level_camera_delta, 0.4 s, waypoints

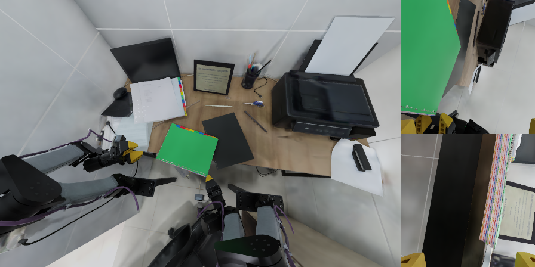R 7 627 -26, -36 25 90, -14 -97 21, 50. L -324 499 106, 87 26 41, 15 -95 27, 65. Camera 628, -6 94 34, 100 6 0

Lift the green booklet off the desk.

R469497541499498505499 L500500500500500500499
